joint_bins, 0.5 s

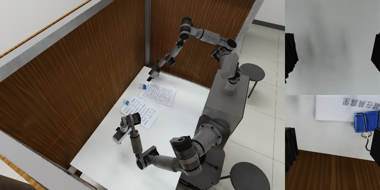R joints 26 84 88 93 136 19 49, 519 -271 92, 43 12 -90, -26 97 0, 72. L joints 39 87 -88 -107 -23 133 -31, 410 350 155, 16 -6 -99, -18 -98 3, 72. Camera 93 682 1207, 28 -53 -80, -89 -46 0

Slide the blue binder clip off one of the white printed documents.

128 128 128 128 128 128 128 255 107 136 210 160 116 41 113 255
